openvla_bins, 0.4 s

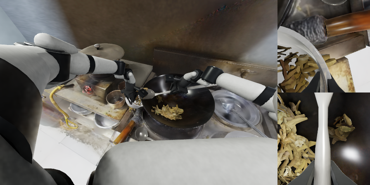R 198 -1 639, -44 52 74, 3 -81 59, 15. L -45 62 636, 1 90 43, -64 34 -69, 7. Base. Camera 678, -3 -68 -73

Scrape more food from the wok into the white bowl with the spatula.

106 97 103 118 160 79 0 128 128 128 128 128 128 0 128 128 128
